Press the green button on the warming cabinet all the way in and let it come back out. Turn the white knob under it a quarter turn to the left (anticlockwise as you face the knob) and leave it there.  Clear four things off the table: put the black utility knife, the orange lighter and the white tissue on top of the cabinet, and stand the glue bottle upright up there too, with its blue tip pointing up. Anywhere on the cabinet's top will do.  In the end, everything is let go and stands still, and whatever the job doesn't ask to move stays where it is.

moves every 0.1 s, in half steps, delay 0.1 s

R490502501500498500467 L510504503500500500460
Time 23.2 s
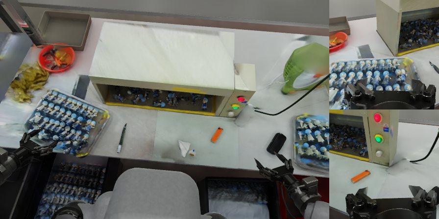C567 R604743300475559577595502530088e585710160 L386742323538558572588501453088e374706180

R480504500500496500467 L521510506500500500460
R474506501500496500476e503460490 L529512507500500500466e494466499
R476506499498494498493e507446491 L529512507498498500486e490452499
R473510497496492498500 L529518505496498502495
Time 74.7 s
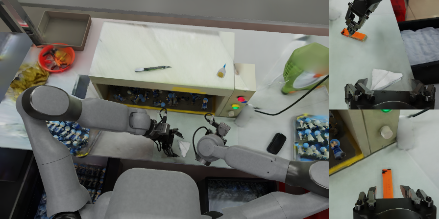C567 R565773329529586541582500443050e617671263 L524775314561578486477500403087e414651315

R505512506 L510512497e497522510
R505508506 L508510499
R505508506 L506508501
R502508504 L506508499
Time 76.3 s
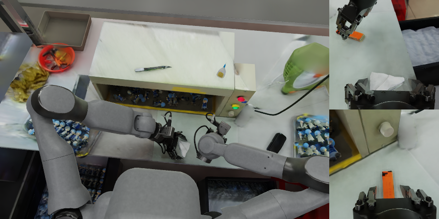C567 R567780332529586541582500442050e616672265 L529780313561578486477500403087e415660320

hold
hold
hold
R500500500500500502460 L498500502500502502472
R500500500500500502460 L498500500500502502472
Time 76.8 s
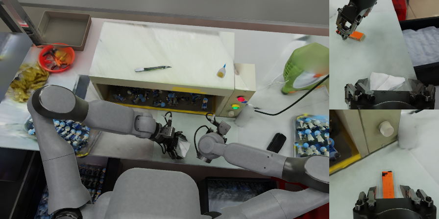C567 R568780332529586541582500442045e616672266 L529781313561578486477500403083e415661320

R500498500500500500462 L498502498500500502480
R500498500500500500478 L498502498500500500488
R500500500500500500478 L498502498500500500488
R500500500500500500478 L498502498500500500488
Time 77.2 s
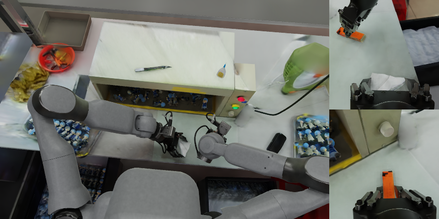C567 R568780332529586541582500442024e616672265 L529780313561578486477501403072e415660320

R498490500 L496492498
R498480500 L494480503
R494474503 L493470509
R494474503500496500490 L493466511
R494472503500494500490 L495464509
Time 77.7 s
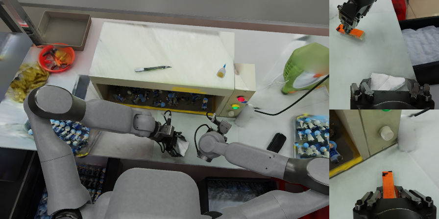C567 R567776333529586541582500443024e616671264 L527778313561578486477500403072e414658319

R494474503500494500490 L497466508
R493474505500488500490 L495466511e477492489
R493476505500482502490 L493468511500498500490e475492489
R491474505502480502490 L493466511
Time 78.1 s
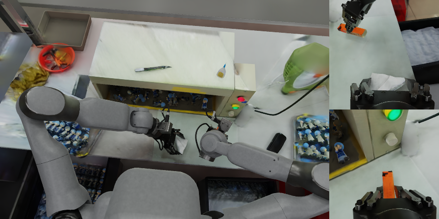C567 R566771333526587543586500449024e618670260 L525773315560579486478500403072e410655316

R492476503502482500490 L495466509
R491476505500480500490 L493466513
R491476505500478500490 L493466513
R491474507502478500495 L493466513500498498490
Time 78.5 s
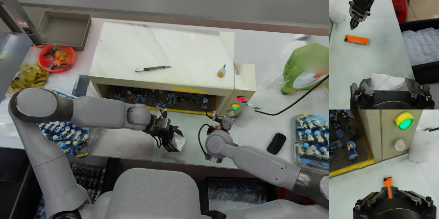C567 R565766334519587546593500462003e620671252 L523767317560579486478500402072e406653314

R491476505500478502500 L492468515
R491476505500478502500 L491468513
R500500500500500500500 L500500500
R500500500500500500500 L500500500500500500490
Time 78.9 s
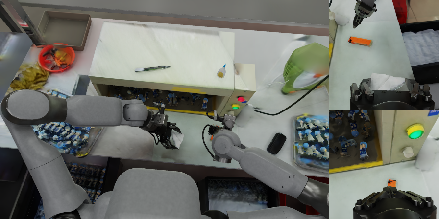C567 R563762335512586549597500475000e622673245 L521763319560579487479500402072e403651311

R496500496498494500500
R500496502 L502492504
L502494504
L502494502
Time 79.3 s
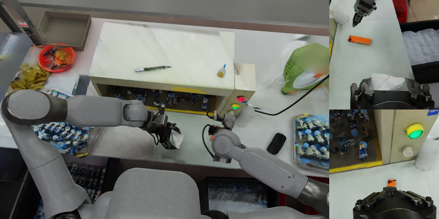C567 R563762335512587548597500476000e622673245 L521764318560579486479499402072e404651311

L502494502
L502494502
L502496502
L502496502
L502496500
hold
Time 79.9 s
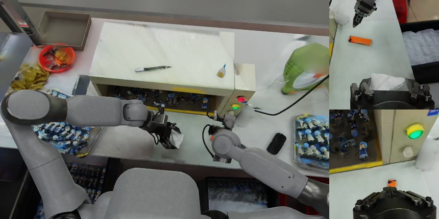C567 R563762335512587548597500476000e622673245 L521763319560579486479499402072e404651311

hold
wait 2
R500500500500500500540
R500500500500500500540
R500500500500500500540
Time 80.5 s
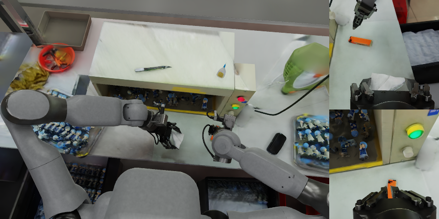C567 R563762335512587548597501476018e622673245 L521763319560579486479499402072e403651311

R500500500500500500523
R500500500500500500510
hold
hold
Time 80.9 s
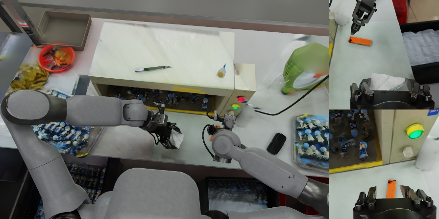C567 R563762335512587548597500476050e622673245 L521763319560579486479499402072e403650311

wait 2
L494490505
L491482509
L487476514500498500490
L488476515
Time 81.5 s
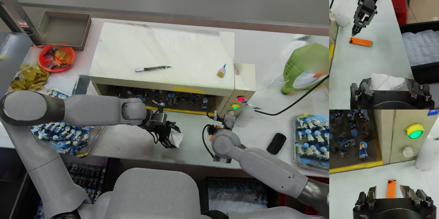C567 R563762335512587548597500476050e622673245 L520760319560579486479499402072e402649310

L486476516502496500490
L487478514
L487478512
L485478512
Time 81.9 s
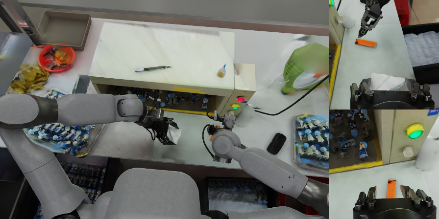C567 R563762335512587548597500476050e622673245 L518756322561578488480500402072e399647307

L486478516500498500490
L486478518
L484478516500496502490
L484478518
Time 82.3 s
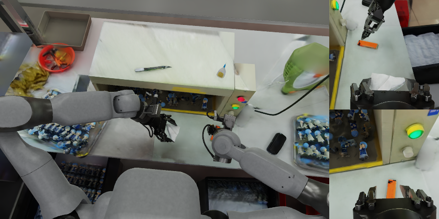C567 R563762335512587548597500476050e622673245 L515751324561578488481500402072e396646304

L485478514e481500488
L486480516500496500490e481502488
L488476515
L485478514
